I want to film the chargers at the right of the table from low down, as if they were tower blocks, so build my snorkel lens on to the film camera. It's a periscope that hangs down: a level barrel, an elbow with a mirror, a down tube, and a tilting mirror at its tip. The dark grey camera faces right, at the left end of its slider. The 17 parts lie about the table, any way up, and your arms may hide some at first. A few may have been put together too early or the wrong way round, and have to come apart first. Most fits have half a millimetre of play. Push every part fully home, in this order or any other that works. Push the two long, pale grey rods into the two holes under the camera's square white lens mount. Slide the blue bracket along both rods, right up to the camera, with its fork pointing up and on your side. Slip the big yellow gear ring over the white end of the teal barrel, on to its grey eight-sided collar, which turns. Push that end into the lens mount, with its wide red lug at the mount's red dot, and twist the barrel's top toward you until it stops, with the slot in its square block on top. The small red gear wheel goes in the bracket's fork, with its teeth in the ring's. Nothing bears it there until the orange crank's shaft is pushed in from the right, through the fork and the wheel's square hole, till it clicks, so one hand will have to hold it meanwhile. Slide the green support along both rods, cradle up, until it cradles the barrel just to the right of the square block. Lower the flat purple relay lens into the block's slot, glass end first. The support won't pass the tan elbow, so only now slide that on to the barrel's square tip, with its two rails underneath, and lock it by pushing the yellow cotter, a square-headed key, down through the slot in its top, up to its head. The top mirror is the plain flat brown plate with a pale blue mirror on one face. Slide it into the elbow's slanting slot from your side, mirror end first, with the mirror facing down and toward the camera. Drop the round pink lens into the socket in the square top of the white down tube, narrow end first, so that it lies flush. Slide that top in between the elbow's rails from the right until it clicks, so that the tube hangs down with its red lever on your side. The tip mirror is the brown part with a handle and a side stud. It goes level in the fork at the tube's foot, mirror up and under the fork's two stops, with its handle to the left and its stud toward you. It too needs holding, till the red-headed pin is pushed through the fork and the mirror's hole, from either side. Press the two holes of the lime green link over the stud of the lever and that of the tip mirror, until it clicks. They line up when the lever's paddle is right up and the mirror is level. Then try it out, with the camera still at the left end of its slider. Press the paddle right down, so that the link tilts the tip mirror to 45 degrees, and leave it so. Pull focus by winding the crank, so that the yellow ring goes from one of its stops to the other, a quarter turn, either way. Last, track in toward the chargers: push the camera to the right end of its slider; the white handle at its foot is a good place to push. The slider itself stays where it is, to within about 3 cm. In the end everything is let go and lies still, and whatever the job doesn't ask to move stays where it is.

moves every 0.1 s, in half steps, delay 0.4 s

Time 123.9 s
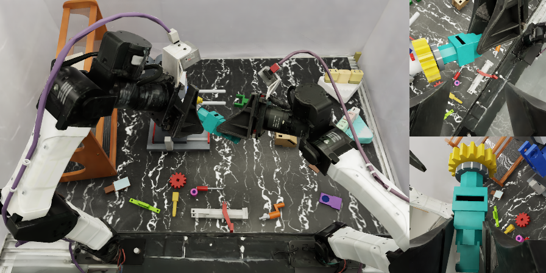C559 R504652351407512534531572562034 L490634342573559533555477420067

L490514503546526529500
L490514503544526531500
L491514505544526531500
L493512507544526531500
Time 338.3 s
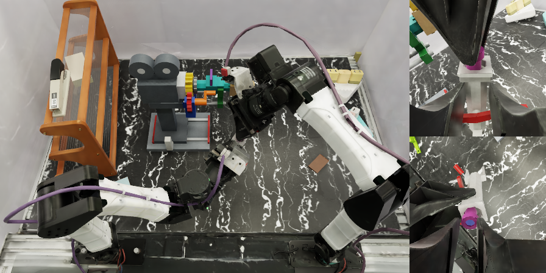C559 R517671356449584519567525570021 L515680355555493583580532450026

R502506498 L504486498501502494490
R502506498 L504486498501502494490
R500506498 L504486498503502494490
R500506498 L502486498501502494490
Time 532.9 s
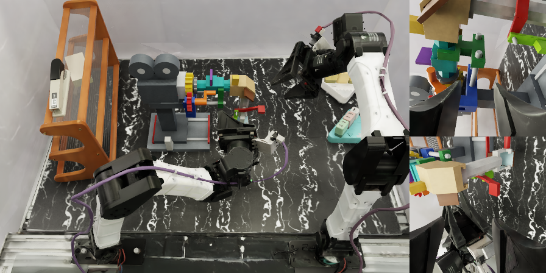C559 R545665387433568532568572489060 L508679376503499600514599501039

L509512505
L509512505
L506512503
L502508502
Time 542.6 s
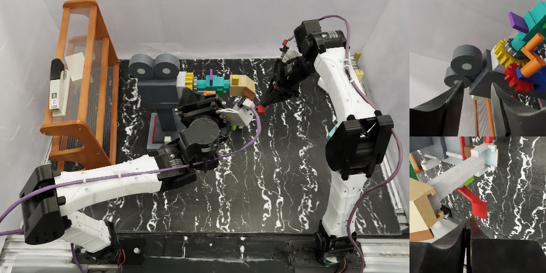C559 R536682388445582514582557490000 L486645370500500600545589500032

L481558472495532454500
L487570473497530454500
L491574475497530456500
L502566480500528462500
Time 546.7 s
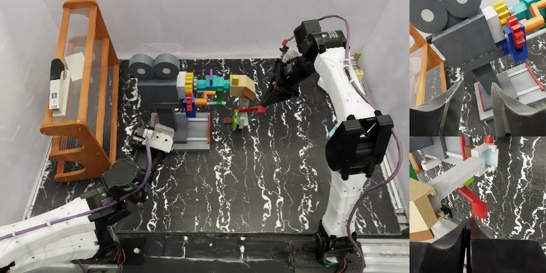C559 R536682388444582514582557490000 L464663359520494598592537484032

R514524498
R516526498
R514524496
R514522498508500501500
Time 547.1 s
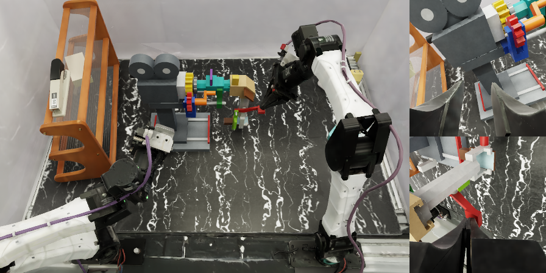C559 R536686388444582513582557490000 L464664359520494598591537484032

R512518499508500501500
R510512499510500501500
R510500499510500501500
R508498499510500501500
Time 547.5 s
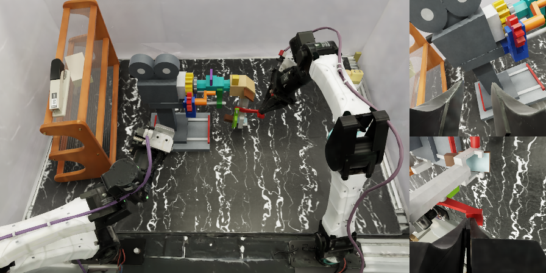C559 R536692388444582511582557488000 L464664359520494598591537484032

R506496497510500501500
R504500498510500499500
R502504496508500499500
R502506498506500499500
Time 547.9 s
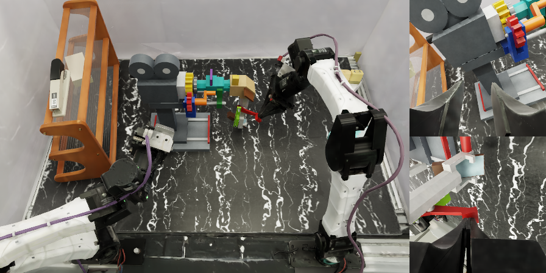C559 R536696388444582510581557488000 L464663359520494598592537484032

R502506498
R502504498
R502504498
R504504498
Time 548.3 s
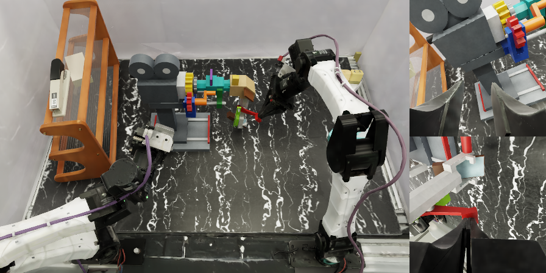C559 R536696388444582512581558489000 L464663359520494598592537484032

R504504498
R502504498
R502504498
R502504498
R506498499
R510492503502502500500
R514486502
R520480502
R530468501
R542460497
R536438482513504505500
R522424463523508511500
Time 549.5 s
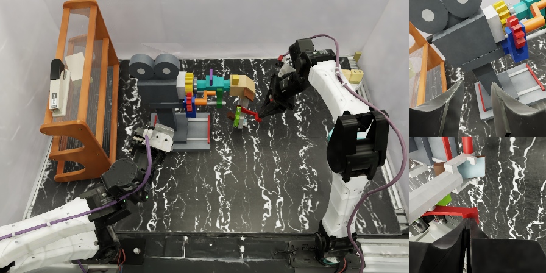C559 R536696388443581512581558489000 L464663359520494598592537484032

R504416447532510513540
R492394451544514515540
R486388469550518516538
R486404481548522517509
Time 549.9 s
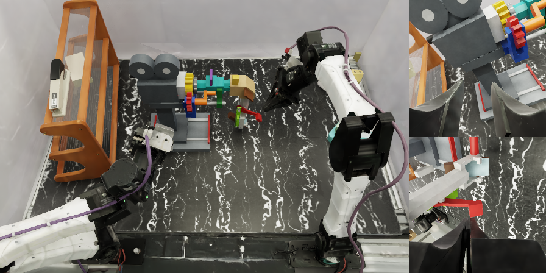C559 R539690389443580516580559489000 L464663359520494598592537484032

R481422488544528515505
R475428491542532517500
R473430495542540517500
R476426501544546519500
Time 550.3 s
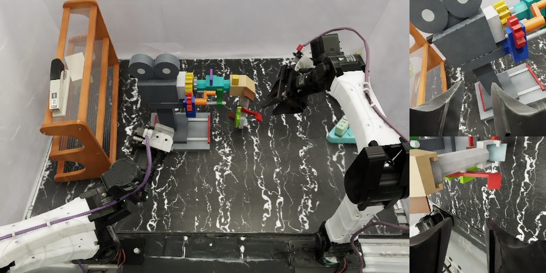C559 R539677381439572533576565495043 L464663359520494598592537484032

R477432507543552521500
R475438511539556524500
R475448513535558528500
R477452515532560533500
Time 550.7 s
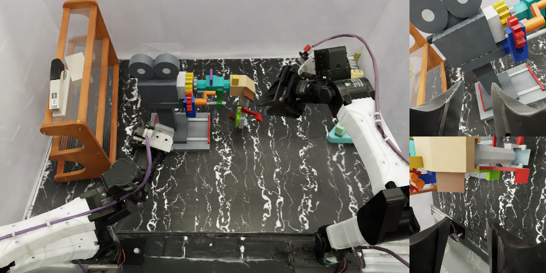C559 R533668375438560551569572499046 L464663359520494598592537484032

R480458516530562537500
R482458518529564539500
R482462520527566543500
R486464520527566547500
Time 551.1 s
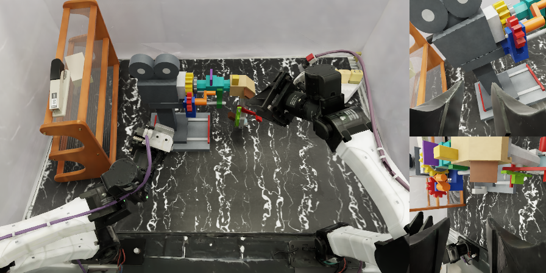C559 R525662371443546568562579498046 L464663359520494598592537484032

R491468523526568549500
R495470523526568551500
R497470525526568553500
R495484529526566553500
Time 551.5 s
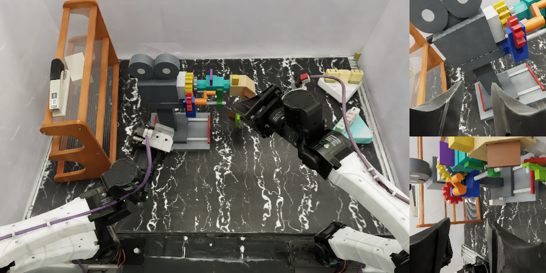C559 R517662368450535579551586494046 L464663359520494598592537484032

R500496532522564550500
R508494531521560546500
R517486528521554542500
R529478521518542534500
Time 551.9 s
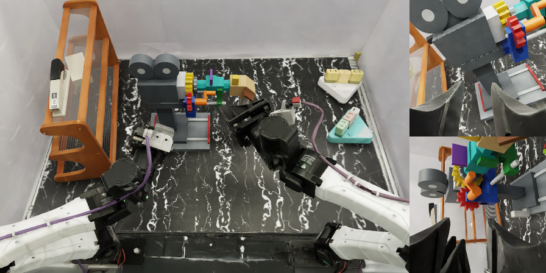C559 R507662366464519591530595492046 L464663359520494598592537484032

R532482518515536528500
R532490515511532523500
R524500513510530519500
R517512512508528515500
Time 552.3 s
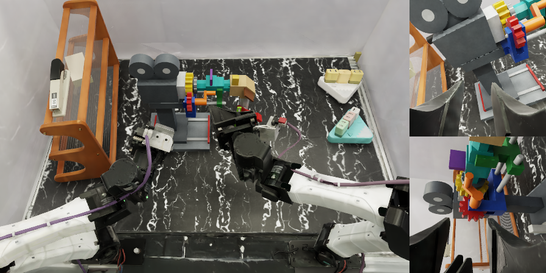C559 R501665369480508598514599495046 L464663359520494598592537484032

R517510512508526515500
R519508510508526513500
R523500505505522511500
R525496503505518509500
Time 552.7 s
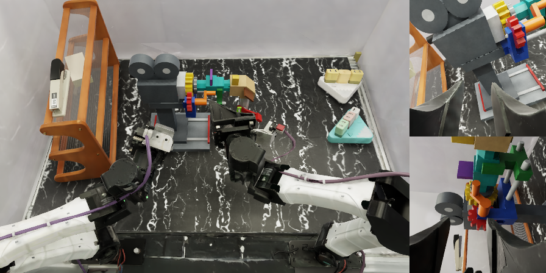C559 R501664371489501599504600499046 L464663359520494598592537484032

R527492503503514506500
R527494503502512504500
R524500501500512502500
R524500501500512502500
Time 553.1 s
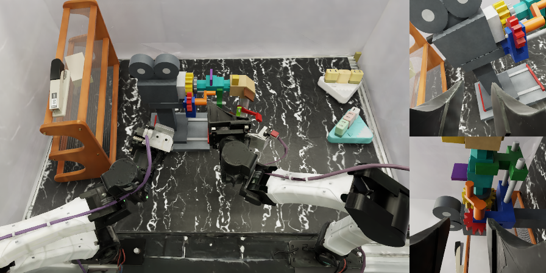C559 R500666372495499600500600501046 L464663359520494598592537484032

R520500502500510502500
R516502500500506500500
R510502499
R506504499
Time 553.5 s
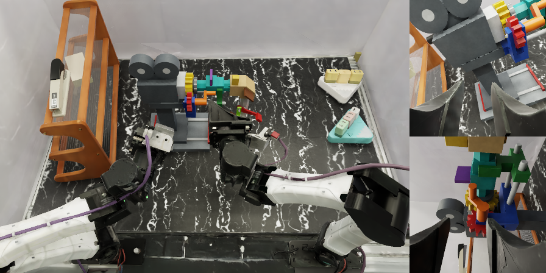C559 R501665372498498600498600502046 L464663359520494598592537484032

hold
hold
hold
R502496500
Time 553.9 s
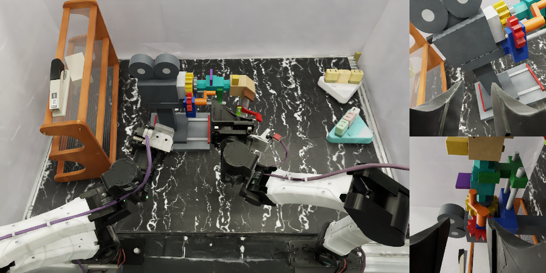C559 R503665372501498600497600502046 L464663359520494598592537484032

hold
hold
hold
hold
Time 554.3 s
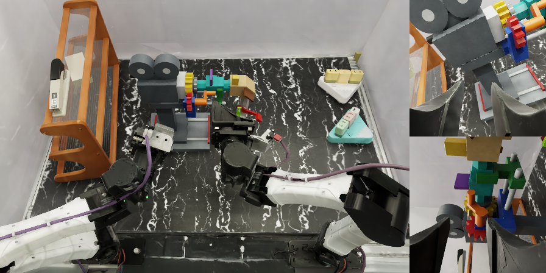C559 R503665372502498600498600502046 L464663359520494598592537484032

hold
hold
hold
hold
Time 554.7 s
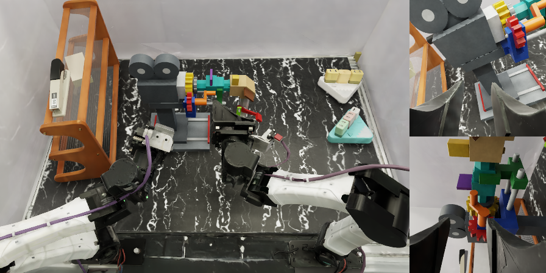C559 R503665372502498600497600502046 L464663359520494598592537484032

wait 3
R500502516
R499504530500502498500
R495504543
R489504549
R482500538
R480494534
R479490531
R480492533
R482494532
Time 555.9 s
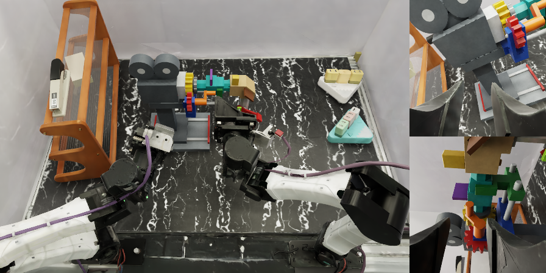C559 R505666377504498600499600502046 L464663359520494598592537484032

R483498530
R485496526
R485496526
R483496526
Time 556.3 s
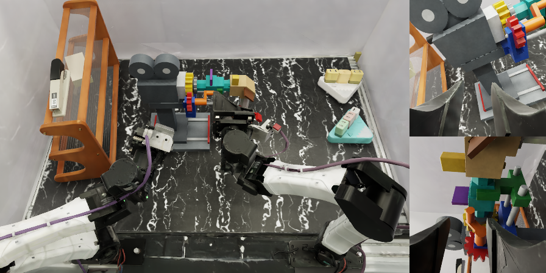C559 R504665380503498600498600502046 L464663359520494598592537484032

R485496524
R486496520
R487496513
R487494512
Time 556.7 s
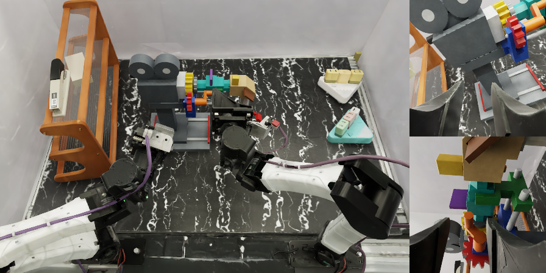C559 R503666383503498600499600502046 L464663359520494598592537484032

R487494512
R491496511
R495498507
hold
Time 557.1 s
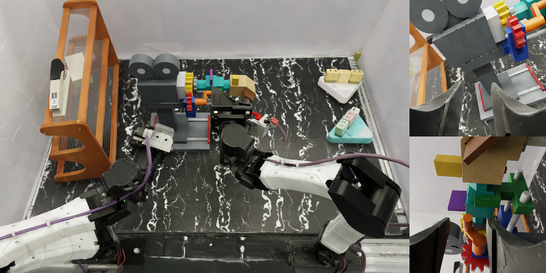C559 R503666384503498600499600502046 L464663359520494598592537484032

hold
hold
hold
hold
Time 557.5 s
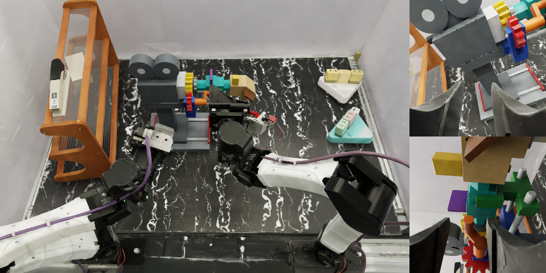C559 R501665386502498600499600502046 L464663359520494598592537484032

hold
R500500500500500500460
R500500500500500500460
R500500500500500500468
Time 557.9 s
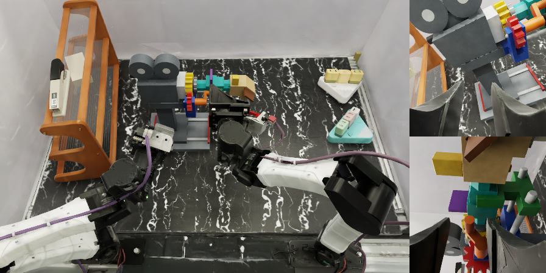C559 R501665386502498600498600502046 L464663359520494598592537484032

R500500500500500500490
R500500500500500500490
R500500500500500500490
hold
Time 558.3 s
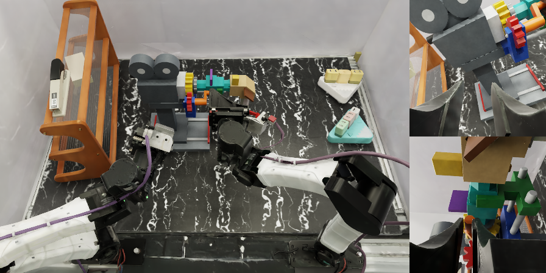C559 R501665386502498600498600502011 L464663359520494598592537484032

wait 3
R498498496
R495496492500498500490
R495494489
R496492486
R498490484
R500488480
R500488478
R499486474
R499486476
R499488476
R500490480
R500490480
R498490480
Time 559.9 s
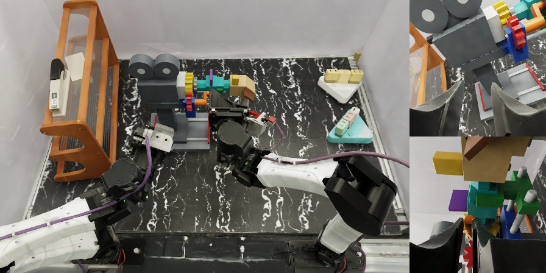C559 R501665385503498600497600502011 L464663359520494598592537484032

R498490480
R498494484
R499494488
R499494488
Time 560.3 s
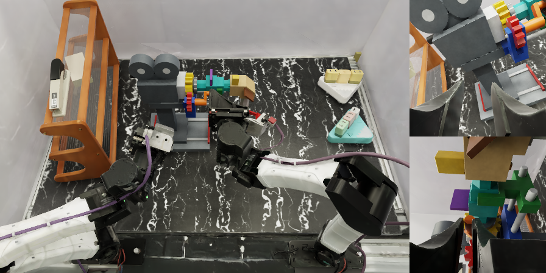C559 R501664385503498600497600502011 L464663359520494598592537484032

R499496494
R502500500
R503502506
R503504510
R504506516
R502510518
R502512520
R498516518
R498520520
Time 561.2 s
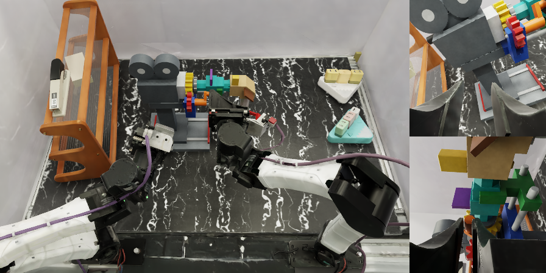C559 R501664384503498600498600502011 L464663359520494598592537484032

R498524520
R500530522
R500532520
R500534518
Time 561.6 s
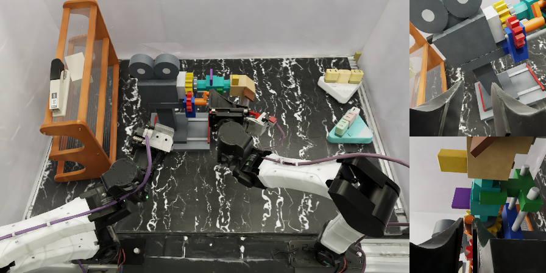C559 R501664384502498600498600502011 L464663359520494598592537484032

R500538514
R497540512
R497544510
R495548507
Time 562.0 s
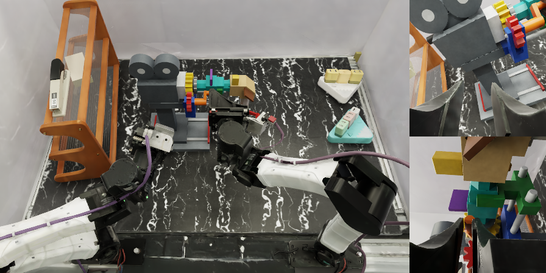C559 R501665385502498600497600502011 L464663359520494598592537484032

R496552504
R496554504497498494490
R496558500495498492490
R496562498493498493490
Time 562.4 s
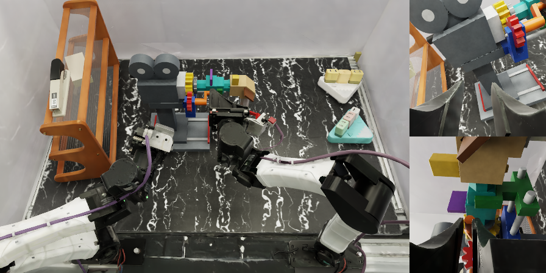C559 R501665386503497600496600503011 L464663359520494598592537484032

R495564494493498491490
R495568491493500491490
R494570487491500491490
R496572484491500491490
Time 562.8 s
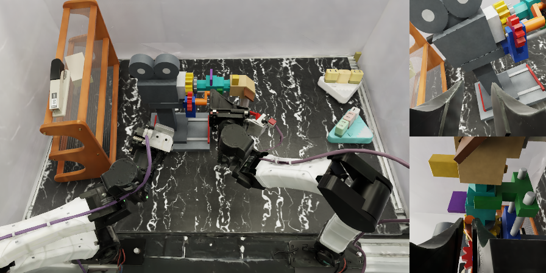C559 R502666386503494600494600506011 L464663359520494598592537484032

R496574480489500489490
R493574477489500489490
R493576473488498487490
R493576471488500487490
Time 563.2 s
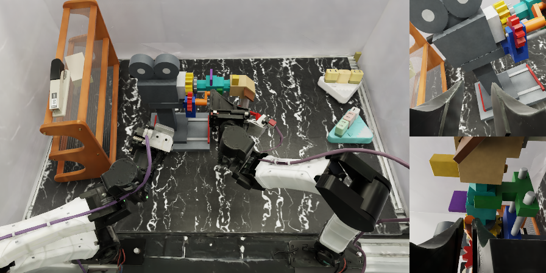C559 R502666385503493600493600507011 L464663359520494598592537484032

R500500500500500500490
R500500500
R498504502
R500508500
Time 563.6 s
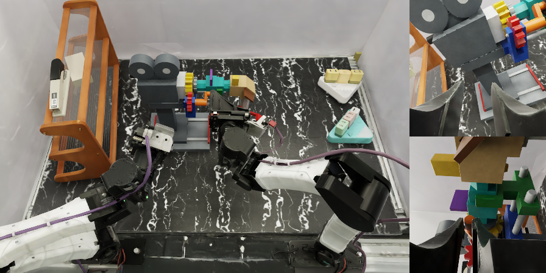C559 R502665385502492600492599508011 L464663359520494598592537484032

R500508500
R501508506493500495490
R499510512487500491490
R499512512485500490490
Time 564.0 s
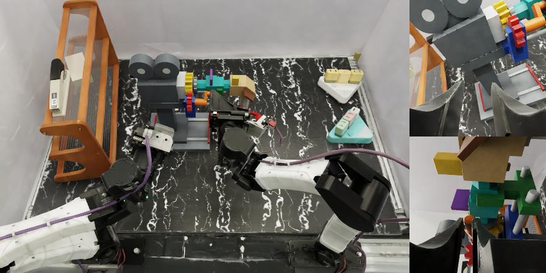C559 R502665385503492600493599508011 L464663359520494598592537484032

R502516514487500491490
R502518516491500495490
R502522518496500496490
R500526518
R500530516
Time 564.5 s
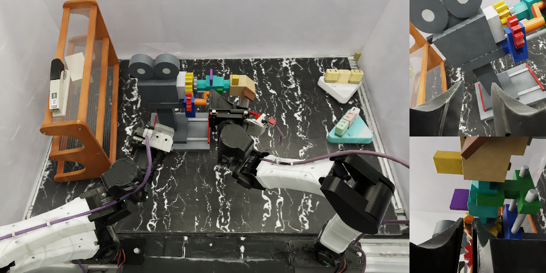C559 R501665385502496600496600504011 L464663359520494598592537484032

R498534516
R498538516
R498542516
R498546514
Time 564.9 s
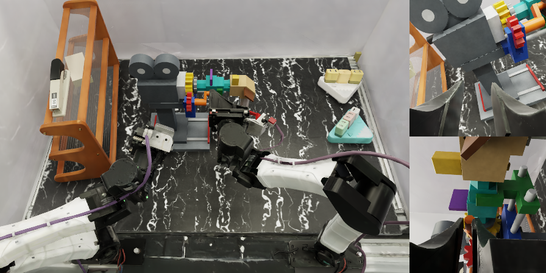C559 R501665385502497600496600503011 L464663359520494598592537484032

R495550513
R495554509496498496490
R492556505495496494490
R496558504495498494490
R496562502493498493490
R496566500493498493490
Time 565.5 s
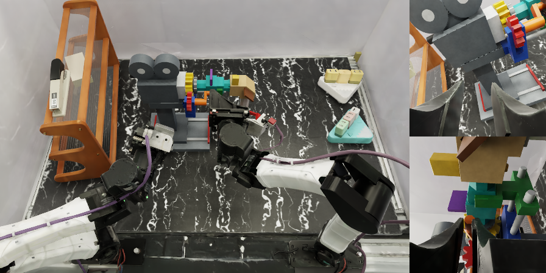C559 R501666386503496600495600504011 L464663359520494598592537484032

R496570496491498491490
R495572492491498491490
R495574491491498491490
R494576487489498491490
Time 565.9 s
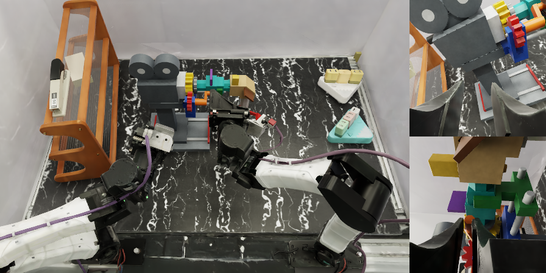C559 R502666386503495600494600505011 L464663359520494598592537484032

R494578483489498489490
R496580480489498489490
R495580476489498489490
R493580473487498487490
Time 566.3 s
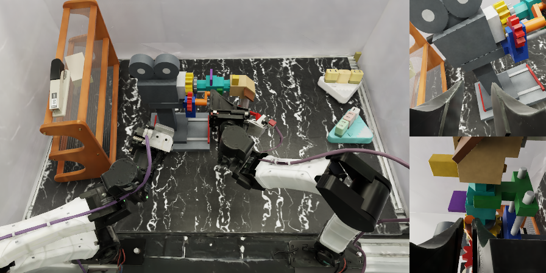C559 R502666385503493600493600507011 L464663359520494598592537484032

R500500500500500500490
R500500500
R500504498
R500508498
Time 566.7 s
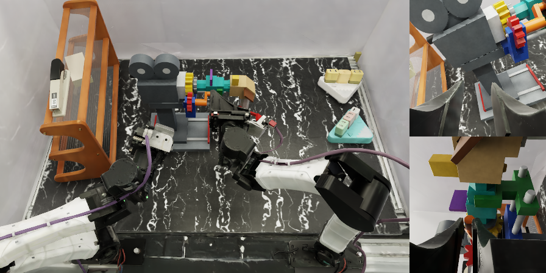C559 R502665385502492600492599508011 L464663359520494598592537484032

R500508498
R500508504493502495490
R501510510487502489490
R501512512485502488490
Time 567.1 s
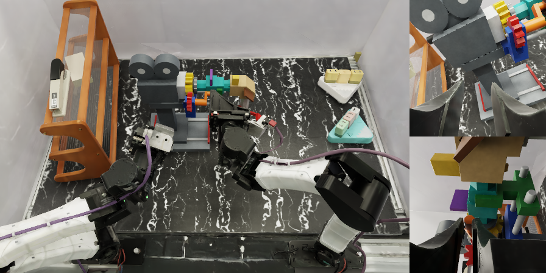C559 R502665385502492600492599508011 L464663359520494598592537484032

R501516512489502491490
R502520514493502495490
R502522516
R502526516
R502532516
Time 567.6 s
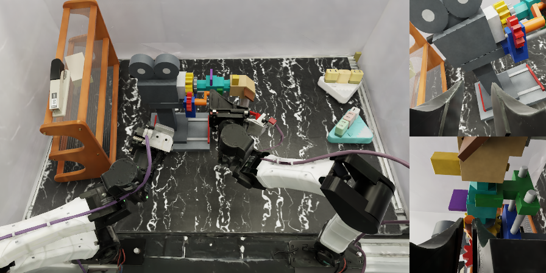C559 R501665385502496600496600504011 L464663359520494598592537484032

R502536516
R500540514
R500544514
R497550510
R499552508
R498556504495500494490
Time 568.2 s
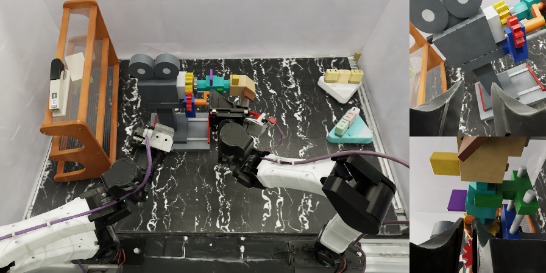C559 R501666385502497600496600503011 L464663359520494598592537484032

R496560502493500495490
R496564498493500493490
R496566496493500493490
R495570492491498491490
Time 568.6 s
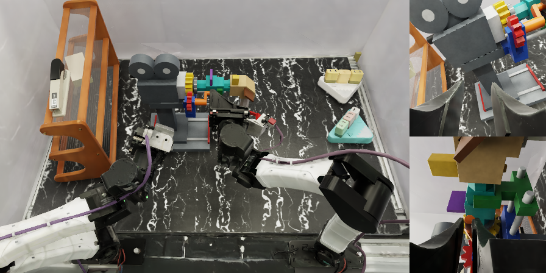C559 R502666386503496600495600505011 L464663359520494598592537484032

R497572488491498491490
R496574484491498491490
R496576482489500489490
R496578478489500489490
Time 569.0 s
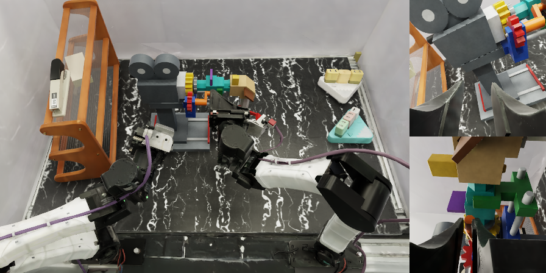C559 R502666386503494600494600506011 L464663359520494598592537484032

R493580475487500487490
R495580470487500487490
R494580466487500487490
R500500500500500500490
